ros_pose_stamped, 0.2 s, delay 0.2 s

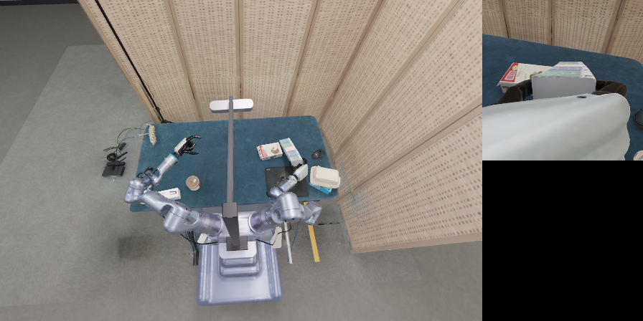R 389 -398 165, 95 20 -24, 22 -97 8, 65, tips 1 88 127, -9 141 145, -18 87 88, -34 86 78, -51 86 70. L 452 201 300, -13 -98 17, 99 -14 -4, 94, tips -8 76 134, 0 155 141, 15 85 91, 30 85 78, 46 87 67. Camera -184 -21 1300, 46 -2 -89, -5 -100 0
right_pose: {position: {x: 0.3892, y: -0.3978, z: 0.1651}, orientation: {x: -0.779, y: -0.113, z: -0.615, w: 0.038}}
right_gripper: {position: 0.0651}
right_thumb: {thumb_x: 0.0010, thumb_y: 0.0880, thumb_z: 0.1270}
right_index: {index_x: -0.0095, index_y: 0.1412, index_z: 0.1448}
right_middle: {middle_x: -0.0176, middle_y: 0.0873, middle_z: 0.0878}
right_ring: {ring_x: -0.0335, ring_y: 0.0862, ring_z: 0.0779}
right_little: {little_x: -0.0505, little_y: 0.0857, little_z: 0.0703}
left_pose: {position: {x: 0.4516, y: 0.2007, z: 0.3001}, orientation: {x: 0.478, y: 0.434, z: -0.583, w: 0.493}}
left_gripper: {position: 0.0940}
left_thumb: {thumb_x: -0.0078, thumb_y: 0.0758, thumb_z: 0.1345}
left_index: {index_x: 0.0004, index_y: 0.1554, index_z: 0.1407}
left_middle: {middle_x: 0.0151, middle_y: 0.0845, middle_z: 0.0911}
left_ring: {ring_x: 0.0296, ring_y: 0.0855, ring_z: 0.0776}
left_little: {little_x: 0.0461, little_y: 0.0873, little_z: 0.0671}

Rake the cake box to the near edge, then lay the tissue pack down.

right_pose: {position: {x: 0.3855, y: -0.3699, z: 0.1507}, orientation: {x: -0.779, y: -0.124, z: -0.613, w: 0.045}}
right_gripper: {position: 0.0209}
right_thumb: {thumb_x: 0.0009, thumb_y: 0.0877, thumb_z: 0.1272}
left_pose: {position: {x: 0.4515, y: 0.2007, z: 0.3002}, orientation: {x: 0.478, y: 0.435, z: -0.583, w: 0.493}}
left_gripper: {position: 0.0985}
left_thumb: {thumb_x: -0.0078, thumb_y: 0.0766, thumb_z: 0.1340}
left_index: {index_x: 0.0006, index_y: 0.1547, index_z: 0.1409}
